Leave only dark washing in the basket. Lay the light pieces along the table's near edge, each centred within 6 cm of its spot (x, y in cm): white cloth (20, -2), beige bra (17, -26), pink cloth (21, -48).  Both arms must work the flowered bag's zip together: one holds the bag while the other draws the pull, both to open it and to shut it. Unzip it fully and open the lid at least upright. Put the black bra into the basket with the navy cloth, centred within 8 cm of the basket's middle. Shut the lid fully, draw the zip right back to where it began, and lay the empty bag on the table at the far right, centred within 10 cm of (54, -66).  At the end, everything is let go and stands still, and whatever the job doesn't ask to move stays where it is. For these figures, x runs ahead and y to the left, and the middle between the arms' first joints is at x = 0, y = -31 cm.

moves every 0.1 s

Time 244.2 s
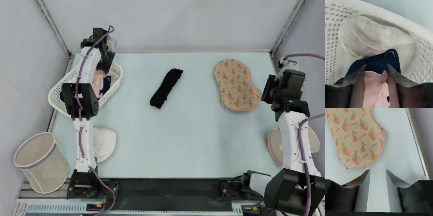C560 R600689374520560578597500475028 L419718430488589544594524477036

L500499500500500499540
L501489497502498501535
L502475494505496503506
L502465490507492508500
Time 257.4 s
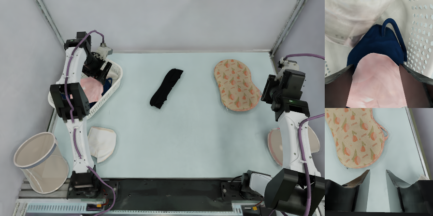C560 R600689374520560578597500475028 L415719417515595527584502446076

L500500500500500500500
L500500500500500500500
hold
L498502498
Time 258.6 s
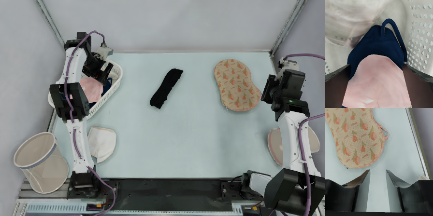C560 R600689374520560578597500475028 L415719417515595528584503445087

L503510500
L502512500
L501511500
L500500500500500500500
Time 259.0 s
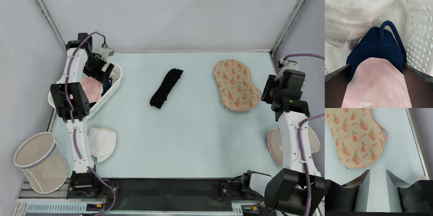C560 R600689374520560578597500475028 L416720418515595528584503445087

hold
hold
hold
hold
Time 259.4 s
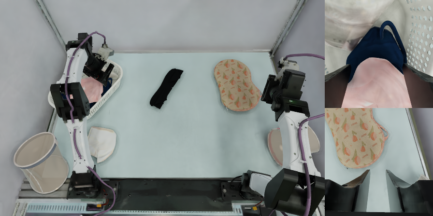C560 R600689374520560578597500475028 L416720418515595528584503445087

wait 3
L500501501499502498500
L501502501497503497500
L501502501497503497494
L502505498496503497494
L503507494496502497487
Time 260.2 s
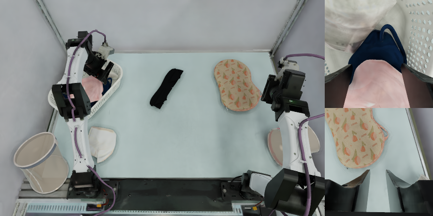C560 R600689374520560578597500475028 L416720419517595527583502444081

L502505495497502498487
L502503497498502498487
L502503497498502498487
L501504497498501498487
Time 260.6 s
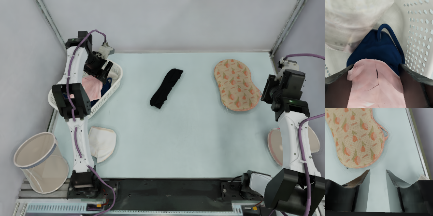C560 R600689374520560578597500475028 L417719419518595527582501443071

L501506496498501499487
L501507496497501499487
L500507496497500499494
L500507496497500499494
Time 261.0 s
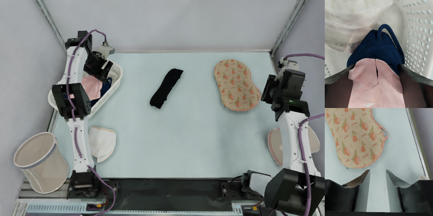C560 R600689374520560578597500475028 L417719419518595527582501442070

L500507496497500499494
L500506496497500499504
L500506496
L500506497
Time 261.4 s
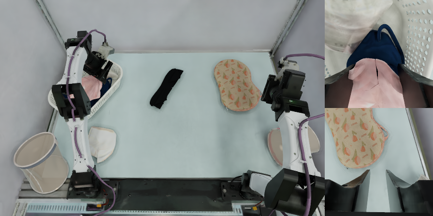C560 R600689374520560578597500475028 L417719419519594527581500442070

L500506497
L500506497
L500506497
L500506497
L500502499498500500508
L500498500
L495498504499492500500
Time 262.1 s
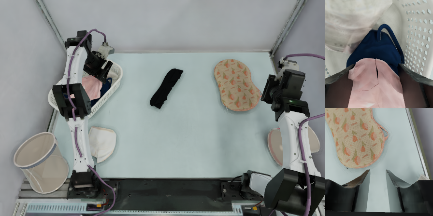C560 R600689374520560578597500475028 L417719419519595526581499442070

L490498506501485499500
L485498509503478499500
L480498512505473499500
L475498514506470500500
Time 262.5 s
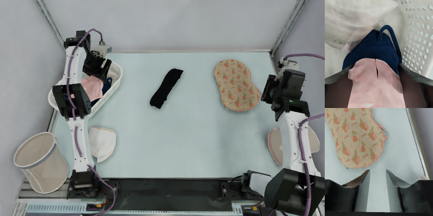C560 R600689374520560578597500475028 L416720419520594527589494454071

L470497516508469502500
L466494517509468504500
L462494518510467505500
L458493517510465507500
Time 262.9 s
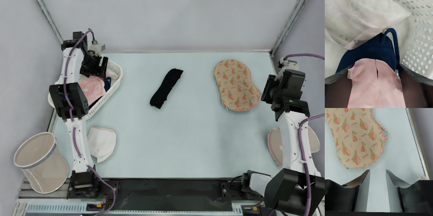C560 R600689374520560578597500475028 L414721421518593533596491475071

L456493515510464508500
L455493512508464509500
L455492509506464510500
L460492507505471510500
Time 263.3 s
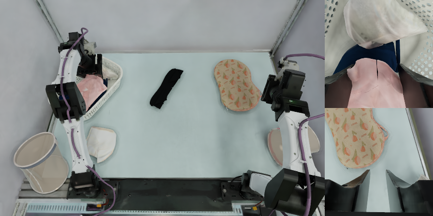C560 R600689374520560578597500475028 L409721423509592539600492496071

L462492504504473509500
L465492502503475509500
L464492501503475509500
L466492501502479509500
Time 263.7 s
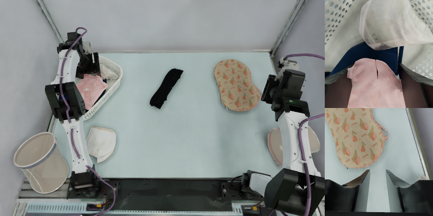C560 R600689374520560578597500475028 L406721424501592540599492515071

L465492500502479509500
L464492499502478509500
L463492498502477509500
L464492498502478510500
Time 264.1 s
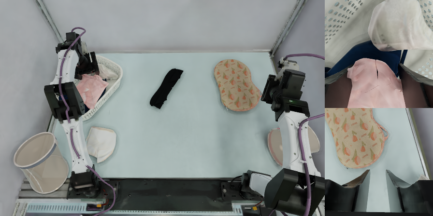C560 R600689374520560578597500475028 L404721424497592539596492525071

L467492498502482510500
L469492499501486510500
L471492499501489510500
L473492499502490509500
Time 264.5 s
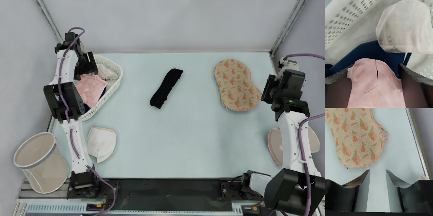C560 R600689374520560578597500475028 L401721423492592538594494534071

L475492500502492509500
L479492500502493508500
L484492501502495507500
L490493502502497505500
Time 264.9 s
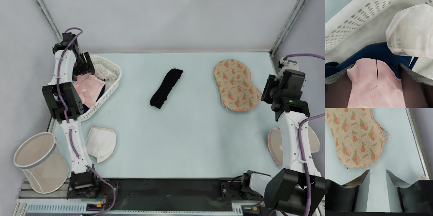C560 R600689374520560578597500475028 L396721422485592537592499539071

L494493503502499504500
L497493503503500502500
L499493504
L501493504
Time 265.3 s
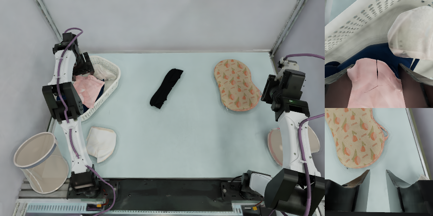C560 R600689374520560578597500475028 L395721422483592536591501541071

L501493503
L501493503
L501493503
L501493503
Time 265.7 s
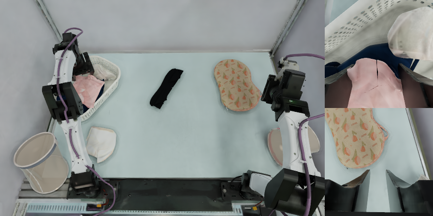C560 R600689374520560578597500475028 L395721423482591537591501541071

L501494502
L501494502
L501495501
L502495501
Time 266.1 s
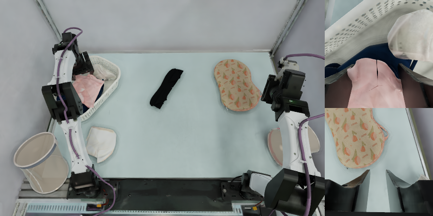C560 R600689374520560578597500475028 L395721423482591538591501541071

L502496500
L502496500
L502496500
L503497500
L502497500
L500494501
L498491502
L495492503
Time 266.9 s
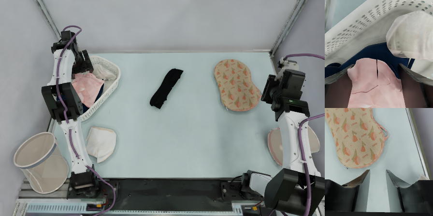C560 R600689374520560578597500475028 L394717424482590541592500540071

L492499503
L491510501496500499500
L494520499494500498500
L499529499493500498500
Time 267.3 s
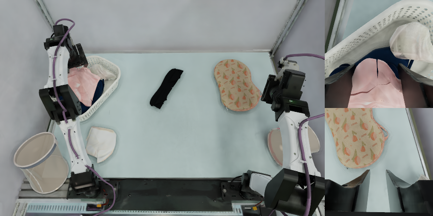C560 R600689374520560578597500475028 L390709426480587545592500540071

L504538498491500497500
L506540497491500497517
L506539498491500497517
L506537498492500497514
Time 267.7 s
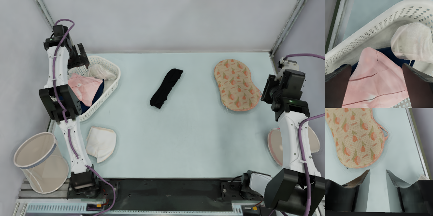C560 R600689374520560578597500475028 L390710426480587545592500540087

L506536498492500497500
L506536498492500497500
L506536498492500497500
L506534498492500497500
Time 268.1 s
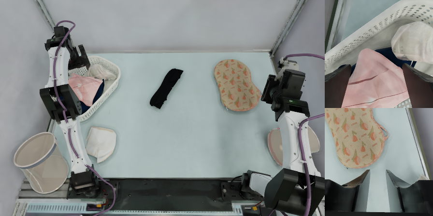C560 R600689374520560578597500475028 L390714425481589542592501540087

L506527498494500497500
L505514498497500498500
L503501499
L502494501
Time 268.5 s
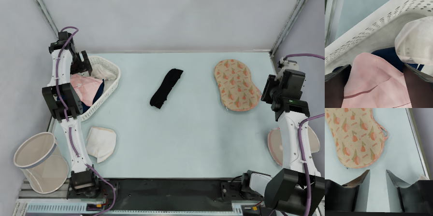C560 R600689374520560578597500475028 L390721424482591536592502540087

L501491502
L500491502
L500491502
L500491502
L501491502
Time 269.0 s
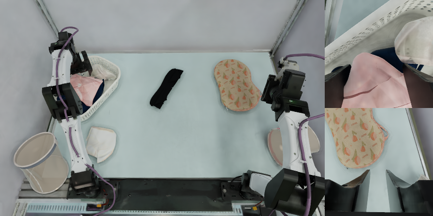C560 R600689374520560578597500475028 L390721424482591536591501541087

L500491502
L499491502
L499492501
L499494501
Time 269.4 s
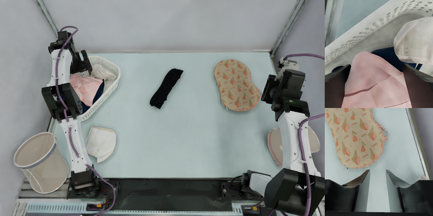C560 R600689374520560578597500475028 L391720424482591538591501541087

L500496501
hold
L500503500
L499504500
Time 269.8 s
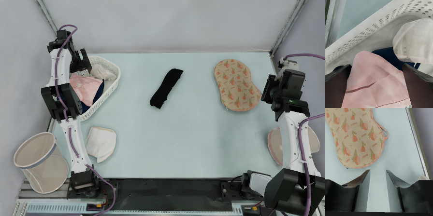C560 R600689374520560578597500475028 L390718425482590539591500541087

L499504499
L500504500
L500504500
L500503500
L500503500
L500503500
L500503500
L500503500
L497503498497495499500
L495503497496490498500
L495507497495489497500
L497517493493491497500
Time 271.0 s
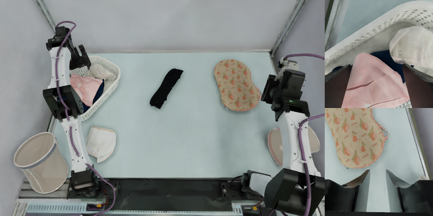C560 R600689374520560578597500475028 L390715427482589541589498545087

L498523489491493498500
L498524490491495499500
L496520494493496500500
L496517496495497500500
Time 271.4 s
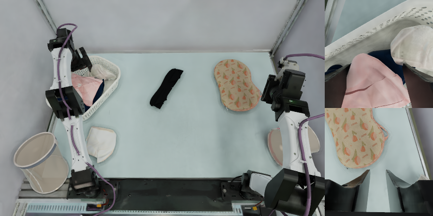C560 R600689374520560578597500475028 L391719427482591536588498548087

L496518495495497500500
L496519494495497500500
L496519495495497500500
L495521496495497500500
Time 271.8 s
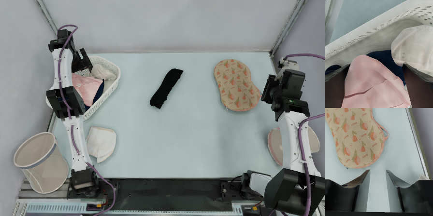C560 R600689374520560578597500475028 L391721426482592535587498549087

L495520498496497500500
L494520499496497500500
L494520499496497500500
L494518499496497501500
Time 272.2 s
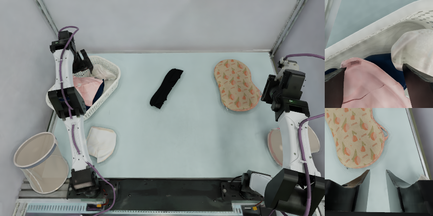C560 R600689374520560578597500475028 L391724427483592534587498550087

L494517496495497500500
L495515495495497500500
L495513494495498501500
L495511493496498501500
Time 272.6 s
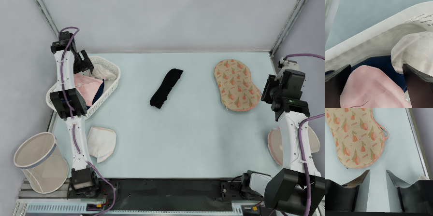C560 R600689374520560578597500475028 L391725428483593534586498550087

L495511493496498501500
L495510494496498501500
L495510494496498501500
L495510495496498501500
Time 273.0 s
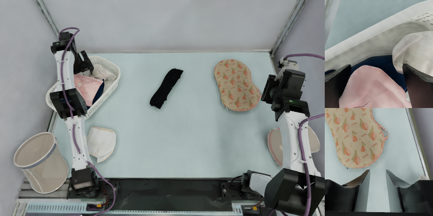C560 R600689374520560578597500475028 L390726427482593532586499551087

L496508496497498500500
L496504498
L497499499
L497498499
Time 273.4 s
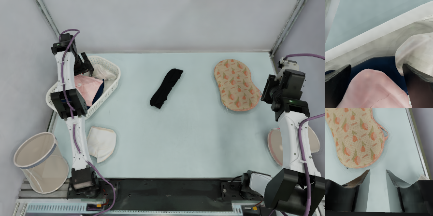C560 R600689374520560578597500475028 L390728426482594530585500552087

L498499500
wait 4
L501500497
L502500494
L503500492
L503500492500501500494
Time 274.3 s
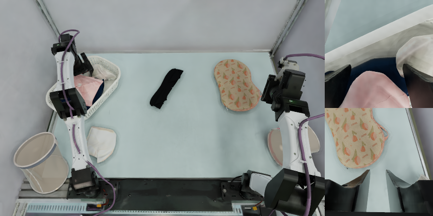C560 R600689374520560578597500475028 L390729426482594530585499553087

L502495493501501501494
L501495497501502501488
L500496503502502501488
L500495502502502501488
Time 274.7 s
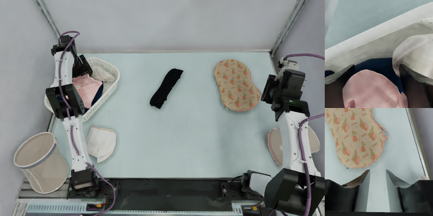C560 R600689374520560578597500475028 L390729424482594529584500554074

L500495500501502501488
L500495500501502501488
L500495499500502501488
L500494499500501501494
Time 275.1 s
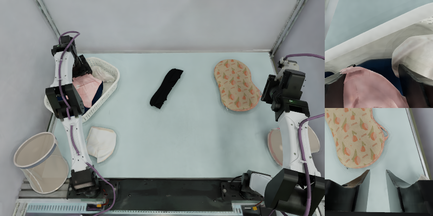C560 R600689374520560578597500475028 L390729424482594530585500553071

L501494499500501501494
L501495499500500501494
L501495499500500501504
L501495499
L501495499
L501495499
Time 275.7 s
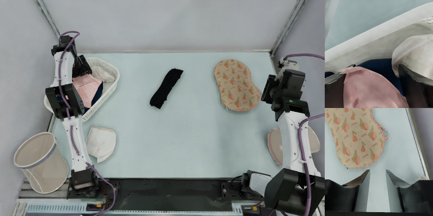C560 R600689374520560578597500475028 L390729424482594529585500552071

L501496500
L501496500
L502496501
L501496502
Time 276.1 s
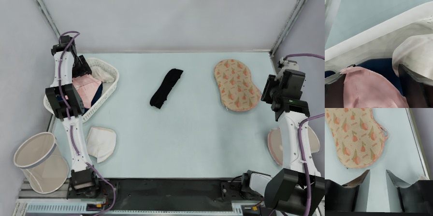C560 R600689374520560578597500475028 L389729423481594529585501553071

L501497502
L500498502
L501498503
L501498503
L501498502
L500498502
L500498502
L500499502
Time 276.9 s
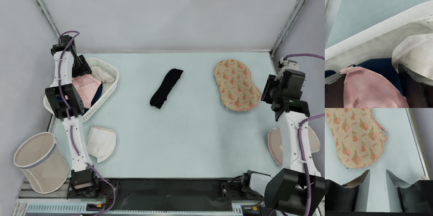C560 R600689374520560578597500475028 L389728423481594529585501553071

L501499502
L501499502
L500499502
hold
hold
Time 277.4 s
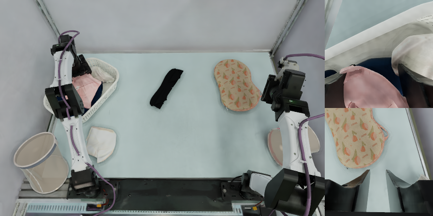C560 R600689374520560578597500475028 L389728424481594529585501553071

hold
L501502501
L501502501
L502496500
L503491498
L502488498501500500500
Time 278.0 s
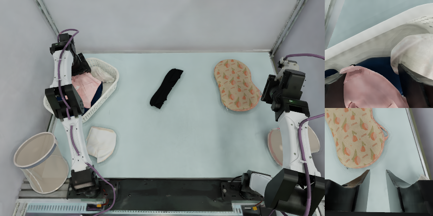C560 R600689374520560578597500475028 L389725424480593531585501553071

L502489497
L501489496501500500500
L501488497
L501492497
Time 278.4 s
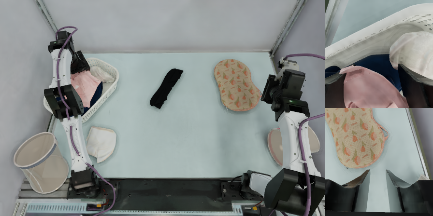C560 R600689374520560578597500475028 L389721424480592533585500553071

L501497498
L501502497
L501503497
L501504498
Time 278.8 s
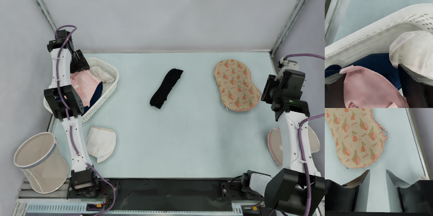C560 R600689374520560578597500475028 L389720424480592533585500553071

L501504498
L501504498
L501503498
L501503498
L501503499
L501503499
L501503499
L501503500
L501503500
L501503500
L501503500
L500503500
L501503500
L501502500
L500502500
L500502500
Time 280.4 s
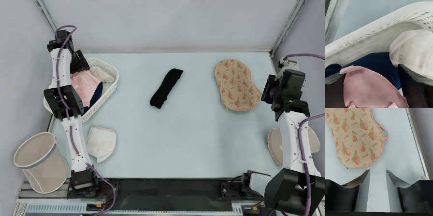C560 R600689374520560578597500475028 L389720424480592532585500553071

L500502500
L500502500
hold
L500502500
L502490497501501501500
L504478494501503501500
L506465491502504502500
L508450491505506502500
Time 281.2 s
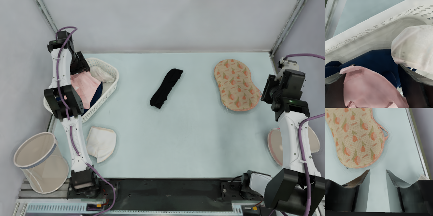C560 R600689374520560578597500475028 L390720422481594530585501552071

L512439489506508503500
L516434487507509503500
L521434484507511503500
L526440480506513502500
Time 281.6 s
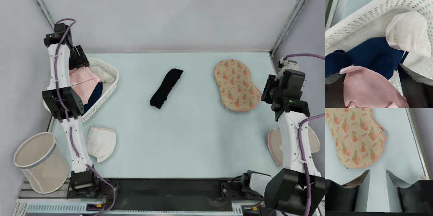C560 R600689374520560578597500475028 L395705419481592535588500547071

L531447477504514502500
L533454475503515502500
L534459476502515502500
L535463475502515501500
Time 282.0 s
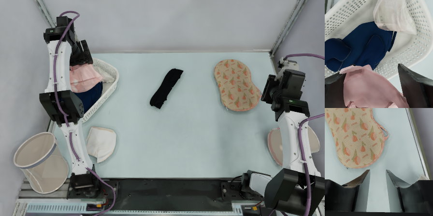C560 R600689374520560578597500475028 L405692412485590540594500535071

L534462475502515501500
L533462474502515501500
L522471481502512501500
L512480487501508501500
